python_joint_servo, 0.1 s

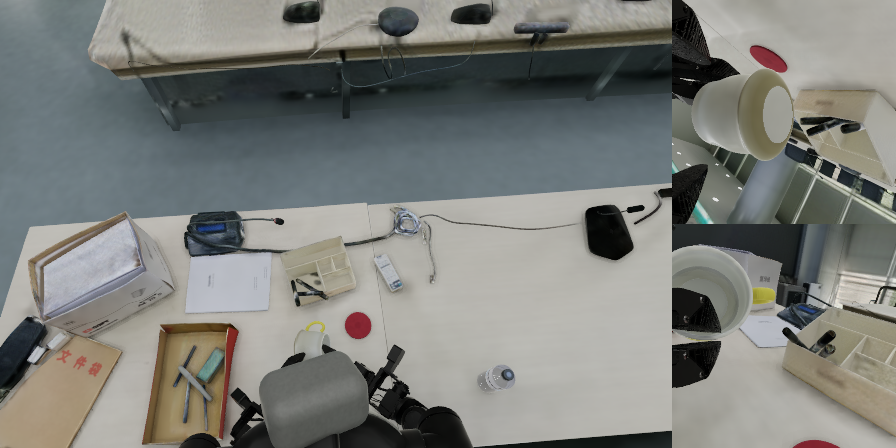R joints 39 -9 4 -124 -71 36 7, 286 -12 113, 66 69 -29, -4 -35 -94, 7. L joints 53 21 -9 -131 113 19 1, 245 32 162, 74 -63 -22, 42 18 89, 92. Camera 58 -49 1323, 48 -2 -88, -8 -100 -2
right.servo_j([0.681, -0.164, 0.073, -2.167, -1.237, 0.630, 0.122])
right.gripper.move(0.007)
left.servo_j([0.927, 0.361, -0.153, -2.288, 1.972, 0.334, 0.022])
left.gripper.move(0.092)

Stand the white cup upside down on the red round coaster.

right.gripper.move(0.000)
left.servo_j([0.891, 0.340, -0.171, -2.280, 1.976, 0.319, 0.066])
